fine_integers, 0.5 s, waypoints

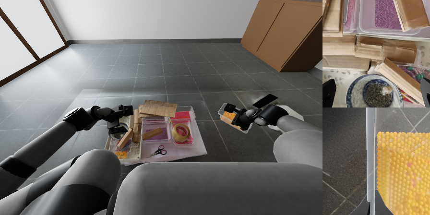R 454 -352 315, 36 7 -93, 73 -64 23, 2. L 420 257 368, 26 -39 -88, -96 -17 -21, 89. Base. Camera 64 59 853, 69 1 -72, 1 -100 -1
45410,-35159,31512,27113,12818,5591,240,41977,25672,36776,22005,-19368,7144,8940,0,0,0

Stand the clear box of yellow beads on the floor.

39832,-37879,17709,27970,11206,4949,0,40588,30176,34690,20567,-21891,7743,5723,0,0,-43
